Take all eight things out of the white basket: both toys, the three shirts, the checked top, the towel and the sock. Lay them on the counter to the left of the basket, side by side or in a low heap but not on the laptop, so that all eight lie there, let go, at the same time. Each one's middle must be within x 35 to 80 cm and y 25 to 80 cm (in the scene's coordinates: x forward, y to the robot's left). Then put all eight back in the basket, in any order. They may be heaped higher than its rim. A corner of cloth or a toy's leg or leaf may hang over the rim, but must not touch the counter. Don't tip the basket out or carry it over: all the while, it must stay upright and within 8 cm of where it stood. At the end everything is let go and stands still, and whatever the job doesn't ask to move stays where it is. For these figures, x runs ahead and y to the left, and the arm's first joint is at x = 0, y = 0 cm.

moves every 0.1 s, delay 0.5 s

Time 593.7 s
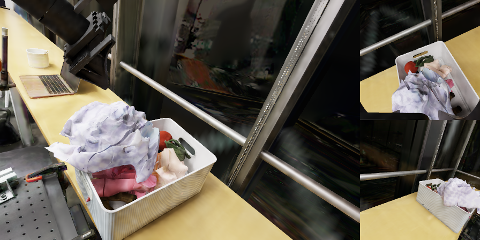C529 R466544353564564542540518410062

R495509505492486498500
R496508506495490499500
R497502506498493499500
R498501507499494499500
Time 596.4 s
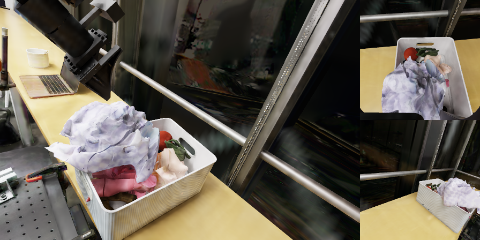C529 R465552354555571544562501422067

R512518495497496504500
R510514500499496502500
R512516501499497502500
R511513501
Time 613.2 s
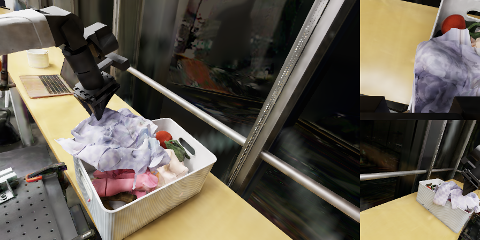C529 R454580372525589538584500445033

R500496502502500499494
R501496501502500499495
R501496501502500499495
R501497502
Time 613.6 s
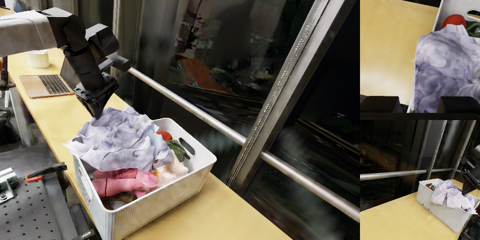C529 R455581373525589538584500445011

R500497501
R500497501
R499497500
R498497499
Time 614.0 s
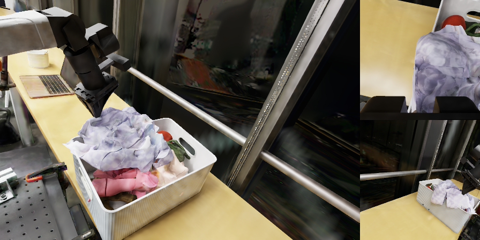C529 R455580373525589538583500445007

R499498499
R499498499
R499497499
R499497500
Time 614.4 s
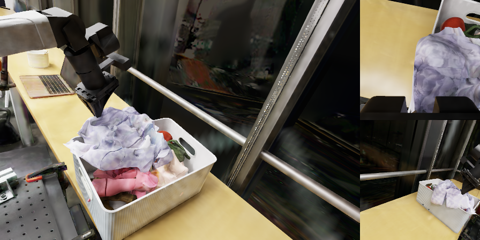C529 R455580374526589539583500445007

R499497500
hold
hold
hold
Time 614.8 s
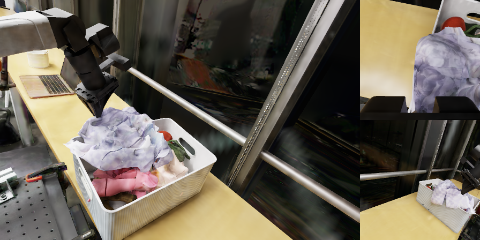C529 R455580374525589539584500445007

hold
hold
R503492498502501498494
R506484496505501496494
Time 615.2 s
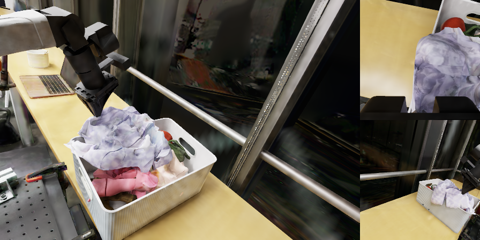C529 R455580374525588539584500445007

R510475493508501494494
R514468492510501493494
R517464491512501491494
R519465491512501491494
R520464493512500490494
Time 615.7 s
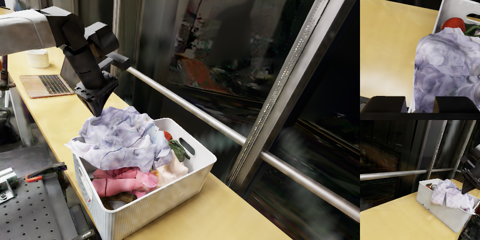C529 R455579373526588540584500445007

R520465493512499490494
R526473500511499490494
R532477506511499489494
R532495516507498492494
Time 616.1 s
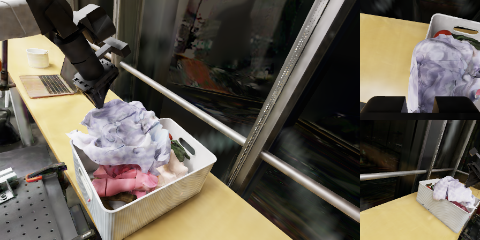C529 R458569370533581548582501442007

R529510523504498494494
R518528525497498499494
R509543524492498504494
R504545518490499506494
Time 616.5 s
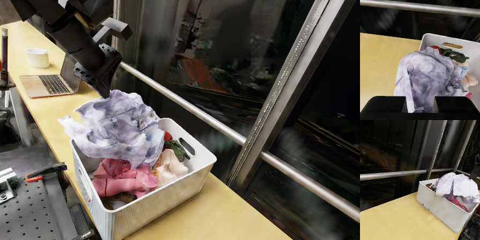C529 R465558367541571558580502441007

R500541515490499505494
R499535510490500505494
R499533506490501504494
R499534505490502505494
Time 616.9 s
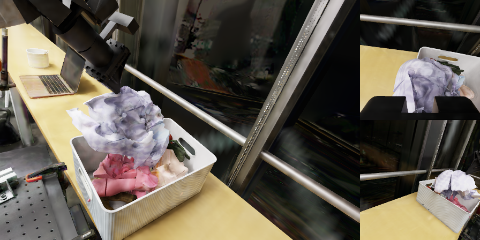C529 R470557371543566561581502441007

R499534504490502505494
R500534503490502505494
R501533502490502505494
R501533502490502505494
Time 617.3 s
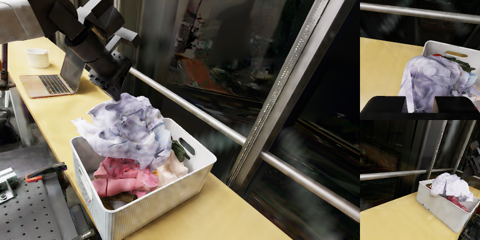C529 R468565376539571559582502444007

R501531502491502504494
R501527503492501503494
R501524502493501503494
R502523501493501503494
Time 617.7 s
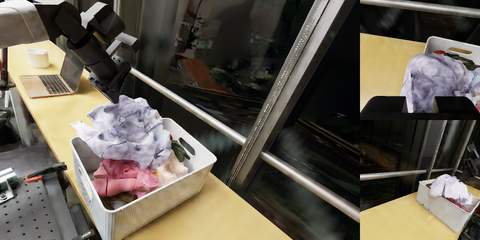C529 R467568377537574557582502443007

R503523501493502503494
R503522501493501502494
R503522501493501502494
R502520500494501502494
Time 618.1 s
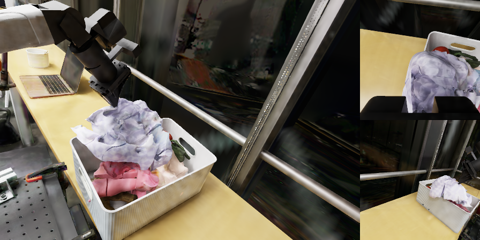C529 R466571378536576555582502443007

R501516498495501502494
R501511497496501502494
R501508496497501501494
R500508496497501501494
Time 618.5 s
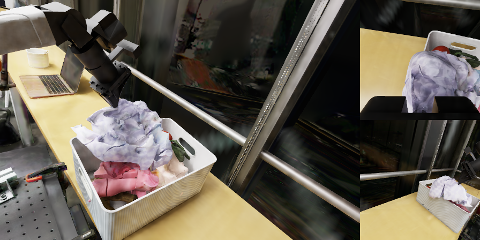C529 R467572378535577553582502443006

R499507496497501501494
R499507497
R499506497
R498506498
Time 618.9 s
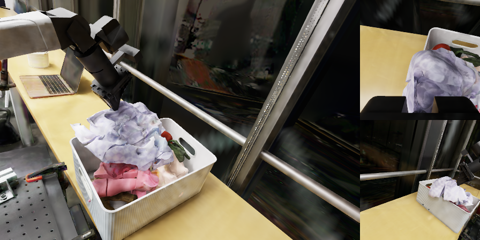C529 R467575379535578552582501443006

R498506498
R498505499
R497504499
R497504499
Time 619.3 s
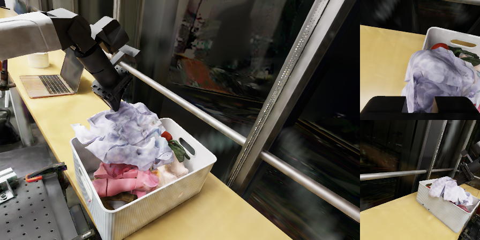C529 R467575378536578551581500442006

R497504499
R497504500
R497503500
R497503500
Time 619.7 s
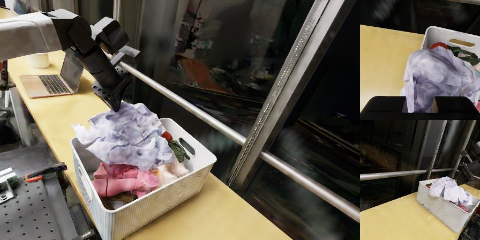C529 R468575378537578550581499441006

R497503500
R498503500
R498502500
R499502500
R499502500
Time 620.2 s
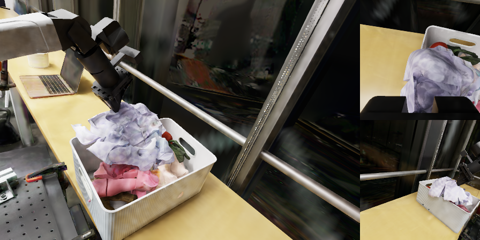C529 R467575378537579550581499442006

hold
hold
hold
hold
